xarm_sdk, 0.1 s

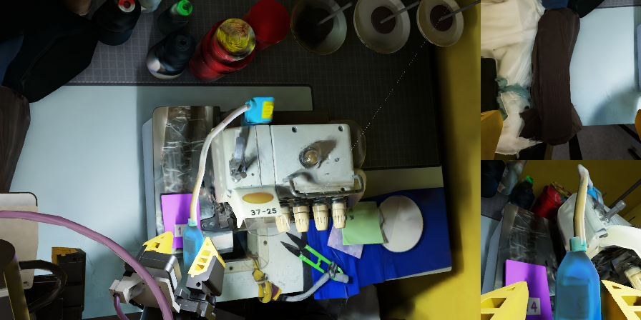R 283 -18 171, 91 -36 -20, -16 -76 63, 46. L 278 205 301, 46 0 -89, 2 -100 1, 93. Camera 306 215 951, 10 -36 -93, -2 -93 36
right.set_servo_cartesian([283.5, -17.8, 171.4, 107.8, -48.7, 55.0])
right.set_gripper_position(421)
left.set_servo_cartesian([277.9, 205.4, 300.9, 179.1, -27.6, 1.4])
left.set_gripper_position(850)

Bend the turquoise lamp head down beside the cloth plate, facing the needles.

right.set_servo_cartesian([268.4, -16.4, 180.6, 107.3, -48.3, 55.1])
right.set_gripper_position(429)
left.set_servo_cartesian([277.7, 205.3, 301.0, 179.1, -27.6, 1.4])
